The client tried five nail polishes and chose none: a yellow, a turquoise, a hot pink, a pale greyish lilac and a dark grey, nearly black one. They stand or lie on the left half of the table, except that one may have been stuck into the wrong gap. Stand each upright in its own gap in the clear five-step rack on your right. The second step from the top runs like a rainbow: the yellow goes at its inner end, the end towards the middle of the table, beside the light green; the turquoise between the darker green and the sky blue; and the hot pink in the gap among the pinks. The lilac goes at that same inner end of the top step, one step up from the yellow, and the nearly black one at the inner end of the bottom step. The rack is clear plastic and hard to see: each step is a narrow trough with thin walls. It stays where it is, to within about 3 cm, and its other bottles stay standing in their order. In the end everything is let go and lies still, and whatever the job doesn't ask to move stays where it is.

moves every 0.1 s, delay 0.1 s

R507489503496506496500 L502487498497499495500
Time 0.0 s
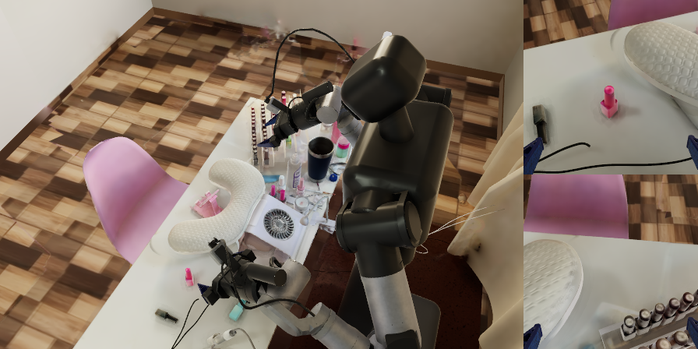C550 R498758512424562519527502596104e595750482 L465754380437559550563501578103e559727315

R513479506493513493500 L505475497494498491500
R515464510490522491500e467472575 L505459497489497487500
R518462510487529487500e486399664 L507456496486496481500
R524460515489536483500e480344673 L503451495484496482500
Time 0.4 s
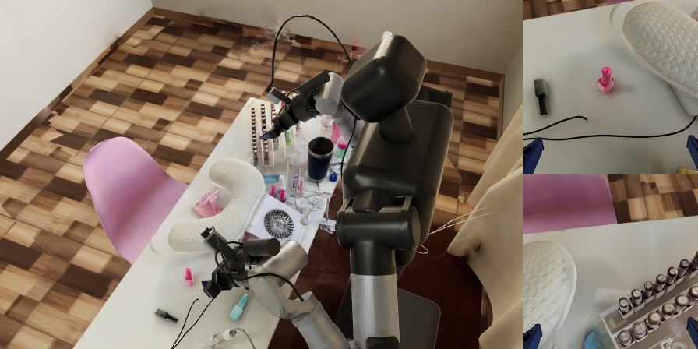C550 R500748512432569524543512589104e587742496 L469742379450578538559498581103e541715310

R536460522488547477500e470307644 L503452493485495482500
R551456536489559473500e465292607 L503460494489496486500e459415501
R564449552491572471500e469291569 L501468495492497491500e483426502
R567445564496573475500e482314539 L500485497496498495500
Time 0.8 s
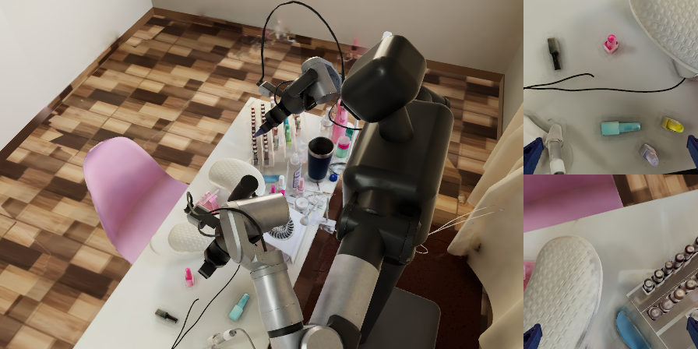C550 R501742505450583524559513579104e579709525 L471726377467592522554500584103e519688309

R564440566500570481500e496345516 L498495499
R547449553502552490500e507397504
R524468531502529497500e509449499 Le502495499
R505491509501507500500 Le502495499
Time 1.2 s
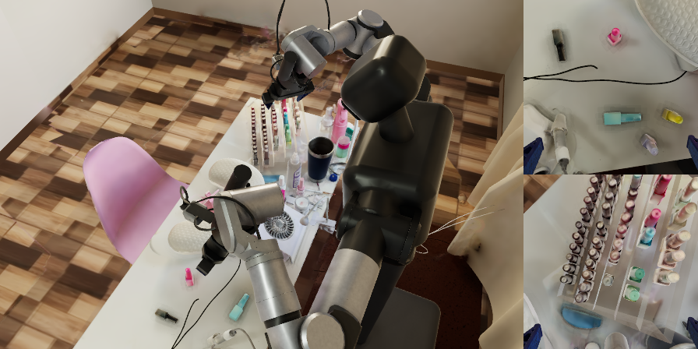C550 R516727522485589544595500531104e575673532 L470725377467592521554500584103e518681310

hold
hold
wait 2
L503514499496508500490
L506529497492516500490
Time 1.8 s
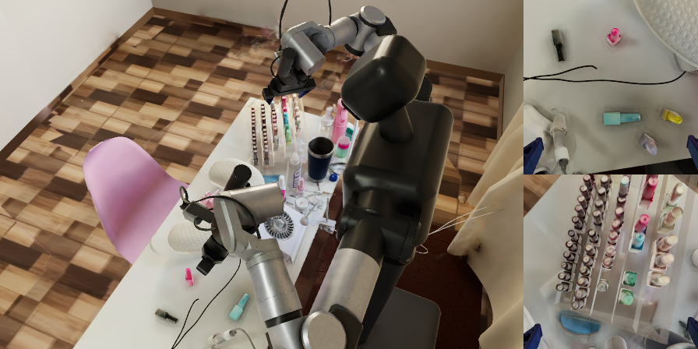C550 R517727522485589544595500531104e576670532 L470728376468593520560504580097e518680309

L510544495487528498479
L511551494484537497484
L511551493483540497479
L510547493484541496487e488485509
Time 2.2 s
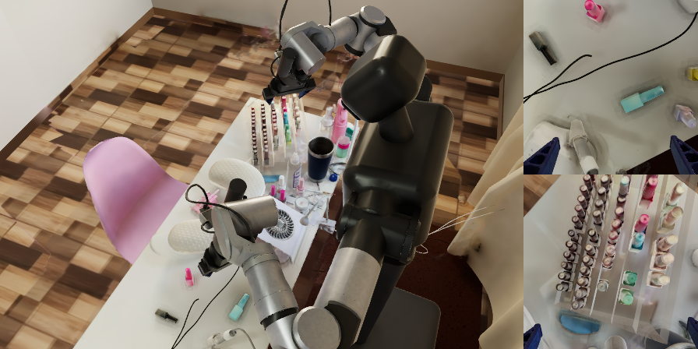C550 R517727522485589544595500531104e576670532 L474748375480597513593514534070e516681311

L509546493486541495480e486508510
L508546493488541494486
L510549496490541492485
L508551496491540492491
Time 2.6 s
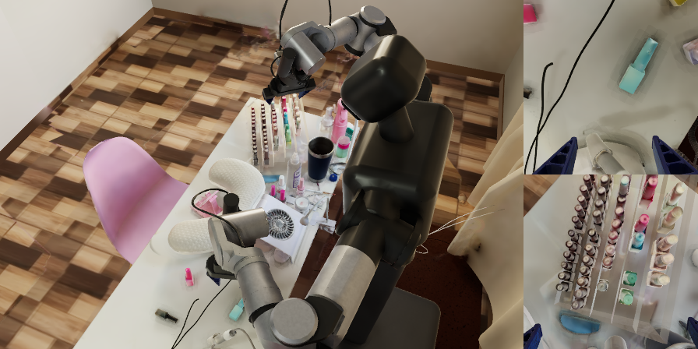C550 R517727522485589544595500531104e576670532 L478768373494600504595507471049e512688314

L507543496494529494495
L506533497497518496500
L502517499499508498500
L501506500
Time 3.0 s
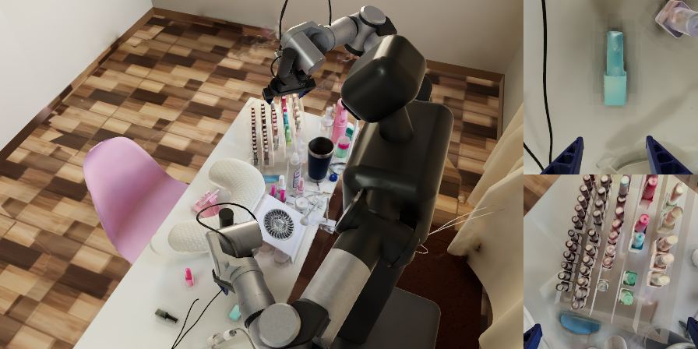C550 R517727522485589544595500531104e576670532 L480778372500600500586500450046e510696317

hold
hold
hold
L500513499
L500524499
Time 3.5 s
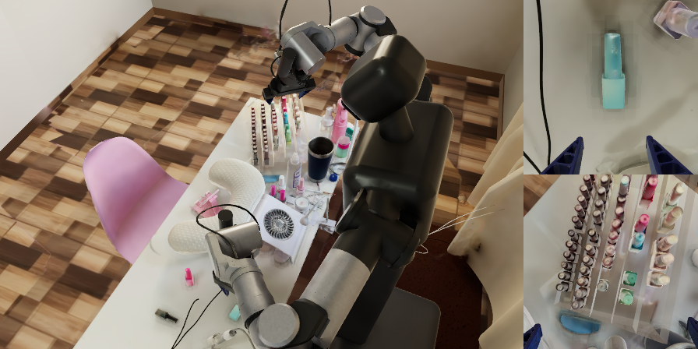C550 R517727522485589544595500531104e576670532 L479781372499600500586501449046e510699317

L502533499
L501536499
L502533498
L502529498
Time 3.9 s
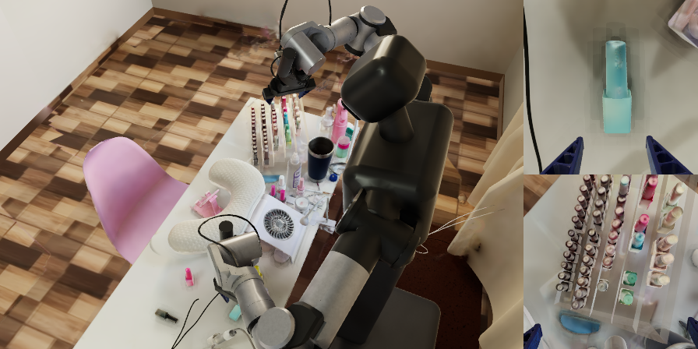C550 R517727522485589544595500531104e576670532 L479795372499600500586501449046e511705319

L501525499
L502523499e498506505
L501513499e497500503
L500504499
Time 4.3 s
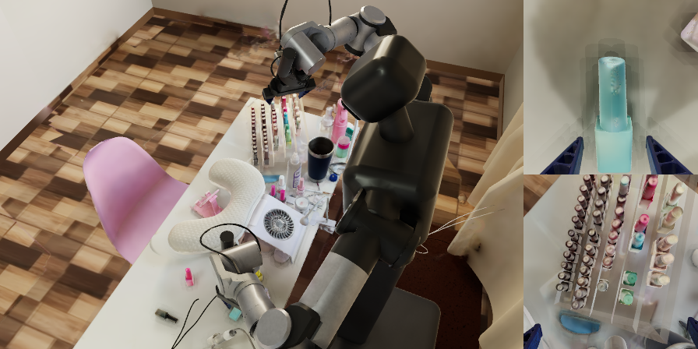C550 R517727522485589544595500531104e576670532 L480802372500600500586500449046e511709320

hold
hold
hold
L499500500500499500460
L499500500500500500460
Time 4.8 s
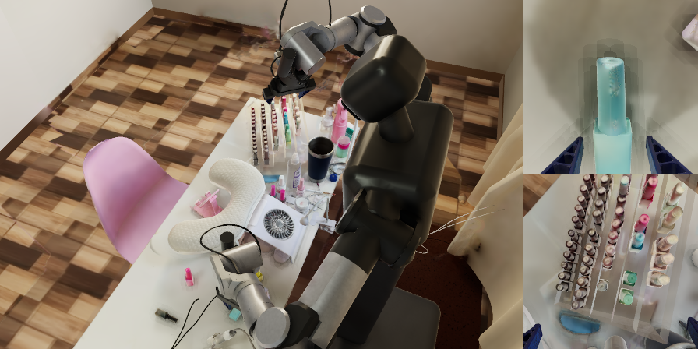C550 R517727522485589544595500531104e576670532 L479802372500600500586500450028e511708320

L500500500500500500468
Re502492499 L500500500500500500477
Re502492499 L500500500500500500477
L500500500500500500477
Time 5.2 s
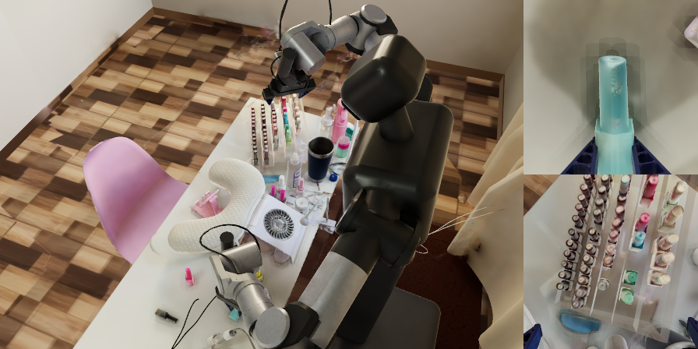C550 R517727522485589544595500531104e576669532 L479802372500600500586500450024e511708320

R491500489497494499490 L500486500
R481501477494488499490 L500473500
R467502462489475500477 L498457507503498501490
R459502453486465501482e491497496 L498449512505497502490e496465491
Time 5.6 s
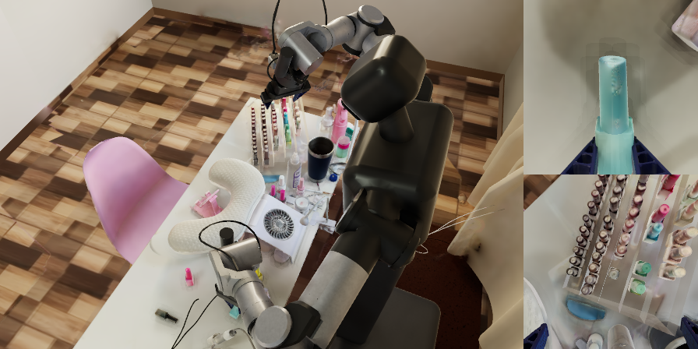C550 R507728510476593528582504556083e573670531 L480790373500600502588501452024e511700318

R459502451485461504474e496500498 L496443521510494504490e500460489
R461501455486461506483 L497441529514492504490
R460502454488463509473 L498449541518490504490
R459502452489465512482 L497458550520488504490
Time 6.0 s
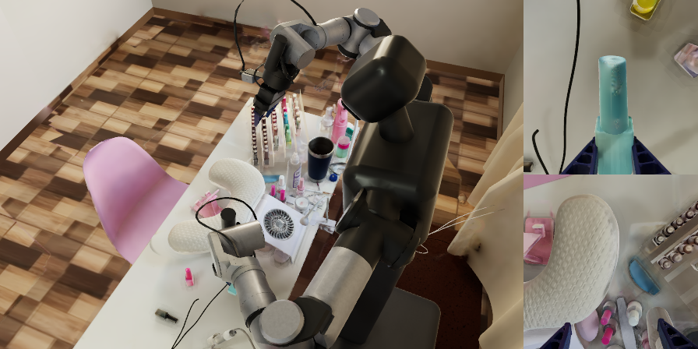C550 R490728489460591492537523590050e569674529 L478768387493597523593515467024e511691315

R469502461492475509482 L499472558521487502490
R477501473495486505490e485515493 L498481563522488501490
R487500487498494503495e490509495 L499486566523489500490
R495500497 L498486566524489499490
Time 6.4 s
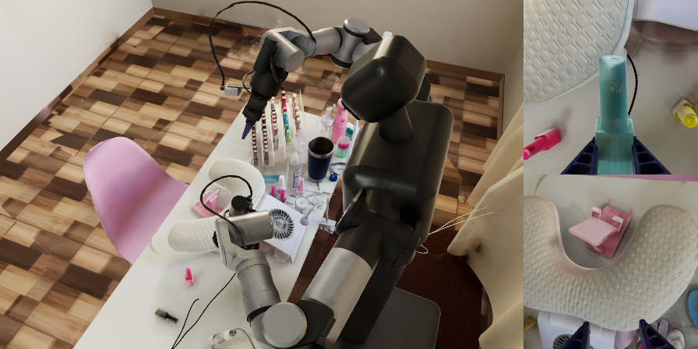C550 R483729479457588479517531594036e566678528 L477761409486587547597522488024e511696317

L499487566524489498490e500550517
L500487566524489497490e503555523
L500486566524491496490
L499488565523492496490
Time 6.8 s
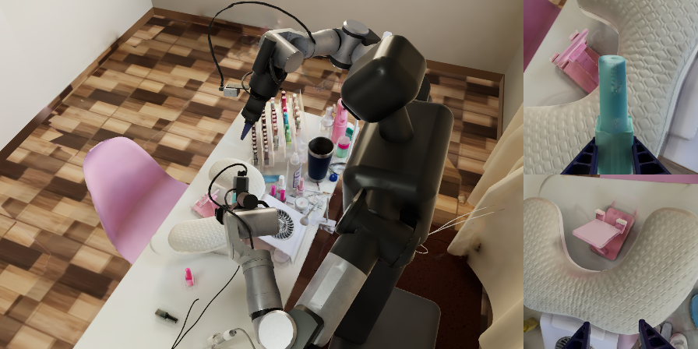C550 R483729480456588479517531594036e565679528 L477755436479566572598519511024e511715326

L498488564522492495490
L500488565521493495490
L499488563518495495490
L499489561516497495490
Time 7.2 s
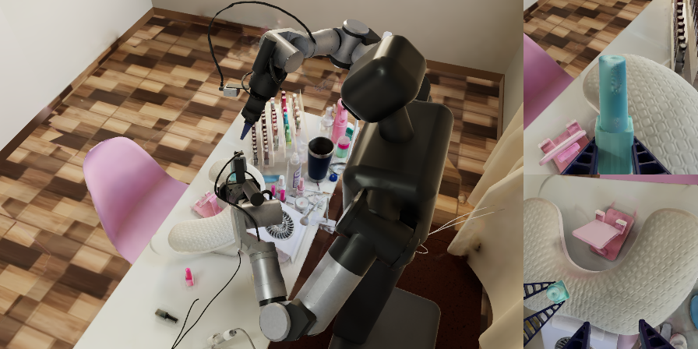C550 R483729480456588479517531594036e565679528 L476750466475542587597505525024e514733344

L497491546511498497490
L499495533507498498490
L498497516503499499490e505508517
L500499505
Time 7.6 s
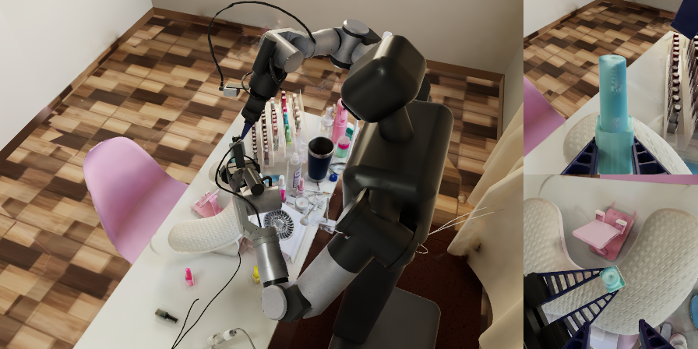C550 R483729480456588479517531594036e565679528 L476748477475535590596501527024e515739354

L498499499
hold
hold
R493507500
R486514500
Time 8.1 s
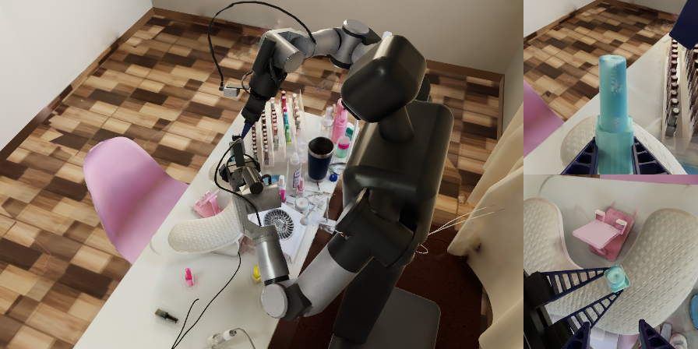C550 R481729480456587479517531594036e564679527 L476747477474535590596501527024e516739355

R483518499500500499500
R484518500
R486514499
R489512499
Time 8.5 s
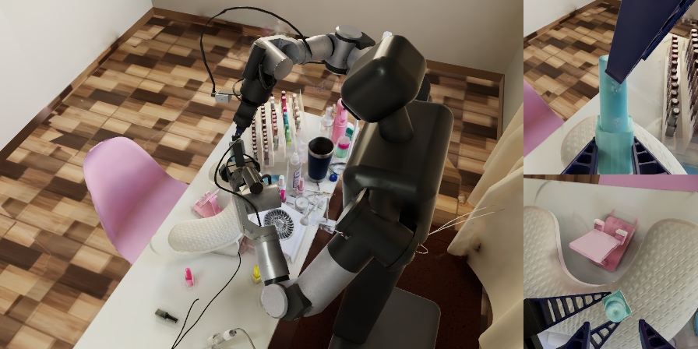C550 R474736479457588479517531594036e560682525 L476747477474535590596501527024e516739355

R494508499500500499494
R498504500500500499494
R500502500500500500487
R500501499500499500487
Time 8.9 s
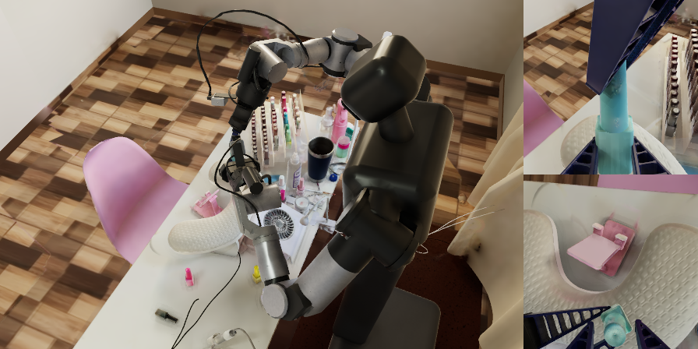C550 R473737479457588479518531593027e559683524 L476747477474535590596501527024e516739355

R500501499500499500487
R500501500500500500488
R501501499500500500490
R501501499500500500491
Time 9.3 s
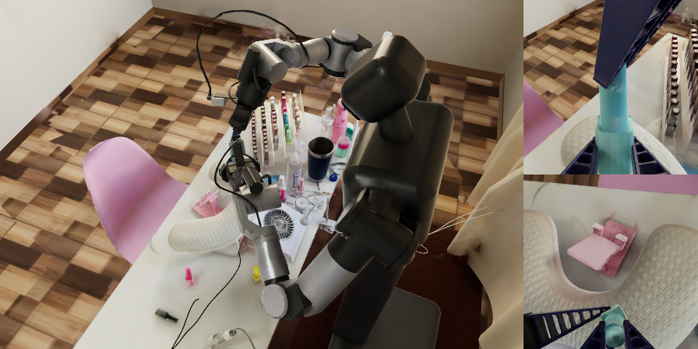C550 R473737479457588479518531594015e559683524 L476748477475535590596501527024e516739355

R500500499500500500495
R500500500500500500495
R500500500500500500495 L500500500500500500527
R500500500500500500504 L500500500500500500527
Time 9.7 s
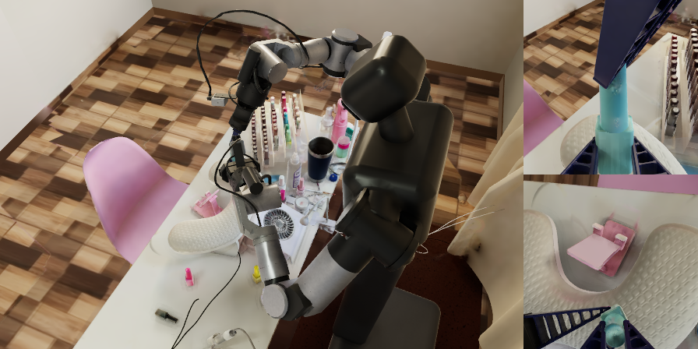C550 R473737479457588479518531594015e559683524 L476748477475535590596501527037e516739355

L500500500500500500522
hold
R499497513 L503499487
R498494527 L507497474
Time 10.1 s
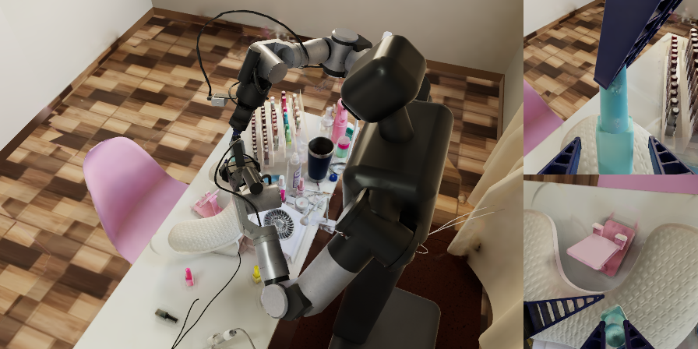C550 R473737480457588478516531594015e560682525 L476747475475534590596501527049e517739352

R513494545501513494500 L501499455499496499500
R531496551501524488500 L495500444498493499500
R541496551503531485500 L485503439497488498500
R544498550505536484500 L479504439496484497500
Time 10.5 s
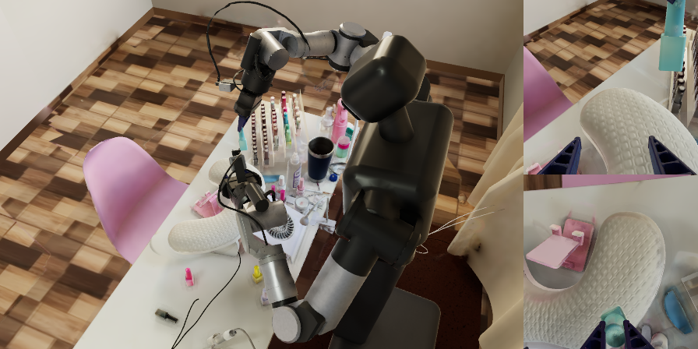C550 R484736500467594492548525584015e565679528 L474746455467537587593499536049e524737338

R543498547508539486500e511491506 L476505438495480497500
R542498546510540488500e509492504 L476504439495478497500
R540498543511540491500 L477504440496477497500
R541498546513540493500 L476504439497476497500
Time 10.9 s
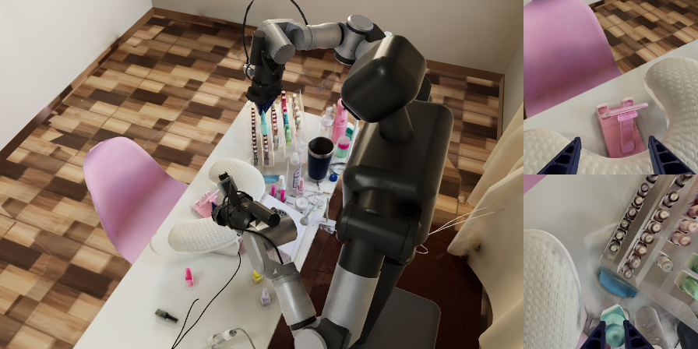C550 R504736522490597521593502536015e570675530 L462748426441544567575499566049e538739330

R543498546515539496500 L477513440498474498500e539515506
R544498547517539497500 L478520442498472499500e542520516
R536510538517535499500e507491502 L483535450498473498500
R528521530517530500500e501495500 L485544457499474499500
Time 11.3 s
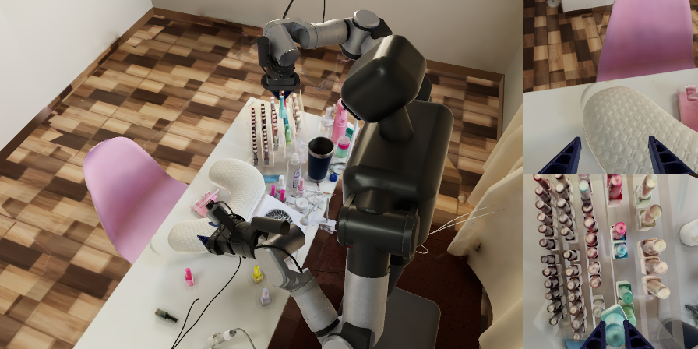C550 R519737537508591540599497486015e573673531 L454755406421545542547501588049e551744334

R516526517513520500500 L491556469500479499500
R506527506508512500500 L494559476500483499500
R501517500503505500500 L497549484499489498500
R501506501e497491497 L499536489499493499500e505501505
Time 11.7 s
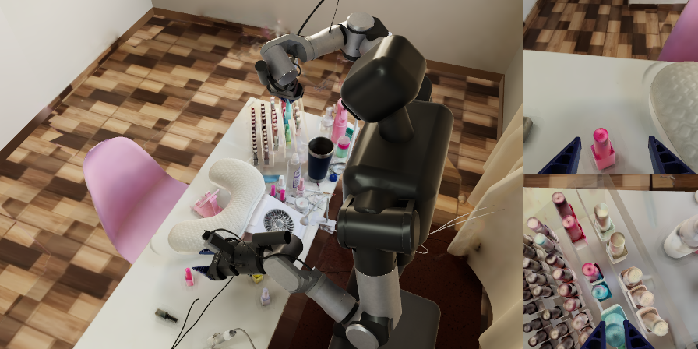C550 R523746541518585549594500466015e571674531 L450775395413545521524501597049e564749345

R499500502e499488498 L499518495500497500500e499499496
R500497504 L502509499
R500498502 L501502500
R500499502 L501502499
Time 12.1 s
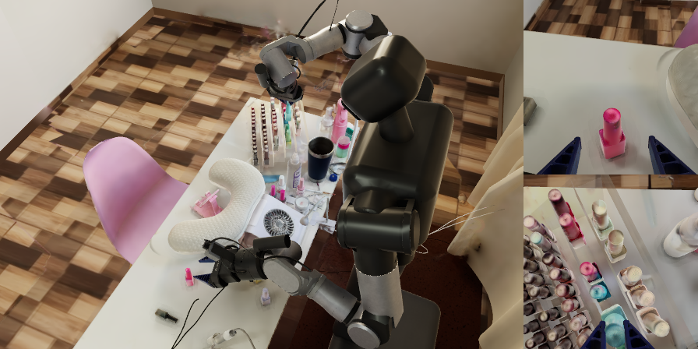C550 R523746541517585549594500466015e571672530 L450779394413545518521500598049e565749346

R501500502
hold
hold
hold
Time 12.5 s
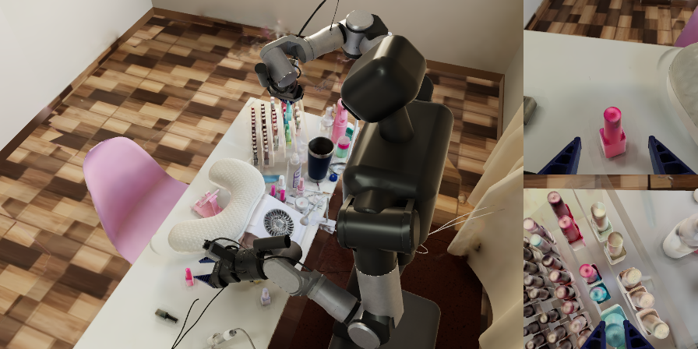C550 R523746542518585549594500466015e571673530 L450779394413545518521500598049e564749346

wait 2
R500511500 L494510501
R500523500 L488520502
R502534499 L483529502
R502538499 L481533503e479503504
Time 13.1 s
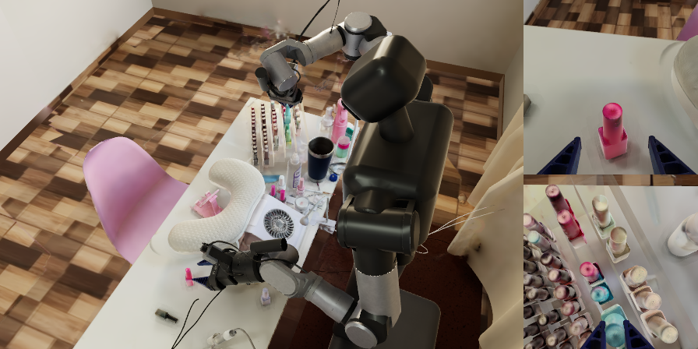C550 R523756542517585550594501466015e570675530 L445788395413545519521500598049e561750347

R503535499e493510497 L483531502e479502502
R502530500e493507497 L487525503
R501519500 L490521503
R501513500 L491519502
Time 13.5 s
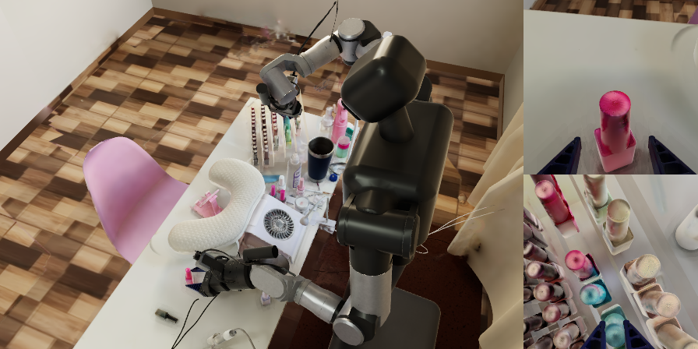C550 R523766542517585549594501466015e568678530 L440799395413545519521501598049e556750349

R501507500 L494510501e491500501
R500504500 L497502501e493499497
R500502499 L499499501
hold
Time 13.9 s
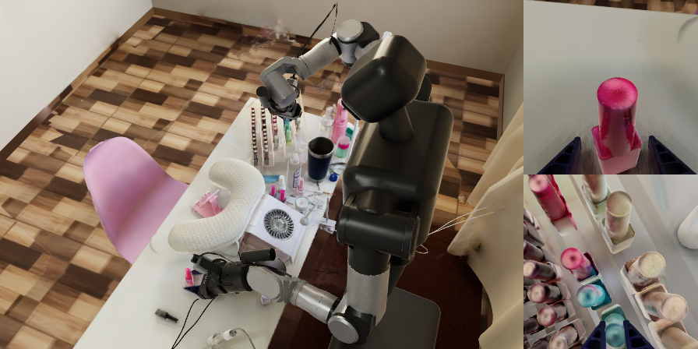C550 R523767542517585549594501465015e568679529 L439801395413546519521500598049e554751349

hold
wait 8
R501501499500500499514 L500500500500500500460
R501502499500500499508 L500501500500500500460
L500500500500500500464
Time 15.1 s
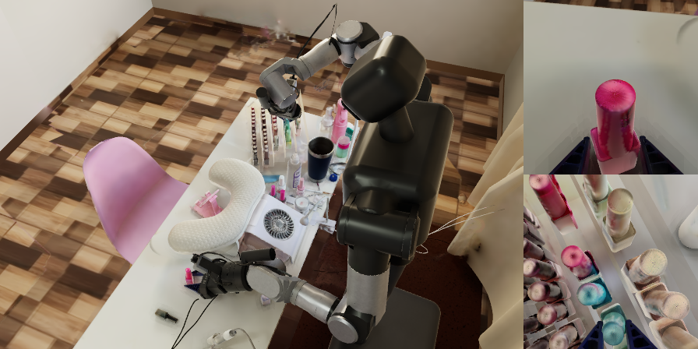C550 R523767542518585550594500466024e567680529 L439800396413545518521501598027e554751349

L500500501500500500473
L500500501500500500473
L500500500500500500473
R500487500 L500487500
R499474500 L500473500
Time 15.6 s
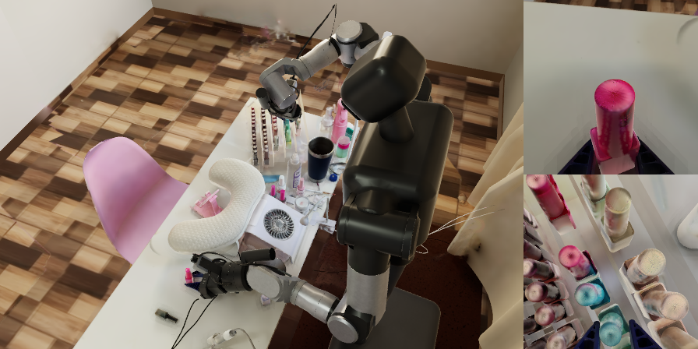C550 R524766542519585549594499465023e567678529 L439799395413546518521501598027e553750347

R491464493496492498500 L501456505499504499490e485490472
R487462485491484495500 L504448510499507498490e478485466
R481466479486475493500 L506439519498516498490
R478472476483468491500 L510436526497522496490
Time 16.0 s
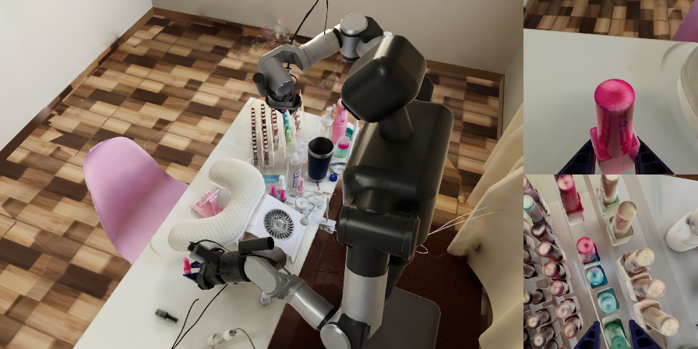C550 R520753536516589542599488489023e567673529 L441781399418551527532501595027e544743336

R477480474482466492500 L514443534496527496490
R477485473482465493500e490490492 L517452543497531497490
R479488474483464495500e491492493 L521469548497532497490
R479488477484464496500 L523478553499531498490
